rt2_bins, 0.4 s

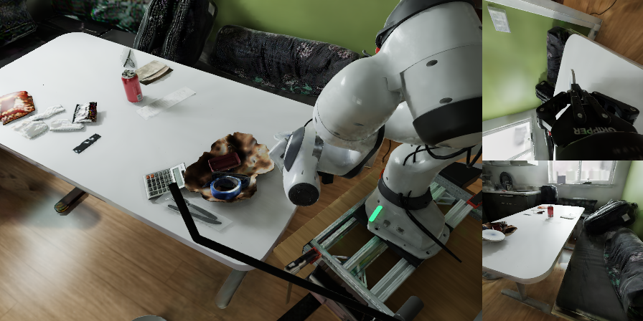R 327 48 123, 65 -64 -40, -32 24 -92, 7. Camera -198 684 904, 54 -43 -73, -63 -78 0

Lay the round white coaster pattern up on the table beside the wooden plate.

0 137 99 104 136 129 101 255
